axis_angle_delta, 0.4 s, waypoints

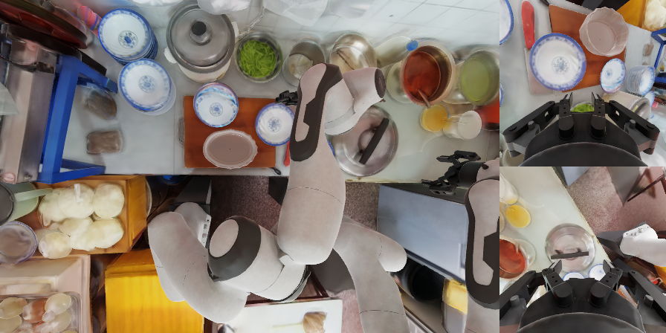R 255 -508 350, -1 0 -100, -82 57 1, 85. L 482 -47 194, 2 43 -90, 3 90 43, 41. Camera 318 185 969, -9 -14 -99, 2 -99 14

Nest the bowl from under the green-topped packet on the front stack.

right position: 0.0 0.0 0.0; rotation: -0.68 0.71 0.18 0.1
left position: -8.0 -12.7 -8.2; rotation: 0.99 -0.02 -0.17 15.9; gripper: 3.2
